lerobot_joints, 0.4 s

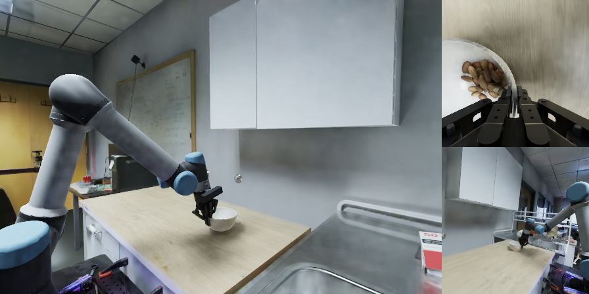R joints -200 -74 116 -146 -86 76, 584 -51 214, 25 -2 -97, -96 9 -25, 6. Camera -36 -699 579, 73 68 -5, 68 -73 0
{"j1.pos": -199.9, "j2.pos": -73.9, "j3.pos": 115.8, "j4.pos": -146.0, "j5.pos": -86.2, "j6.pos": 75.6, "grip.pos": 7}

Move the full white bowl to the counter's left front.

{"j1.pos": -199.9, "j2.pos": -76.6, "j3.pos": 114.0, "j4.pos": -141.5, "j5.pos": -86.2, "j6.pos": 75.6, "grip.pos": 0}
